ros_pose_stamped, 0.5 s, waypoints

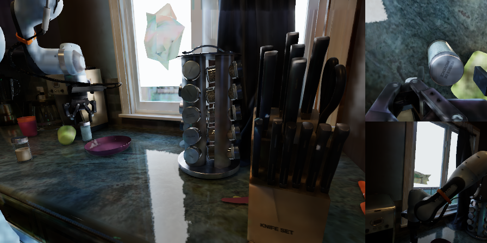R 498 385 90, -1 1 -100, -97 24 1, 69. Camera -47 -405 278, 88 42 -24, 42 -91 -4
pose: {position: {x: 0.4984, y: 0.3848, z: 0.0901}, orientation: {x: 0.615, y: -0.788, z: -0.007, w: 0.002}}
gripper: {position: 0.0687}

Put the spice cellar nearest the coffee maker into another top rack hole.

pose: {position: {x: 0.5001, y: 0.3803, z: 0.0706}, orientation: {x: 0.613, y: -0.790, z: 0.000, w: 0.000}}
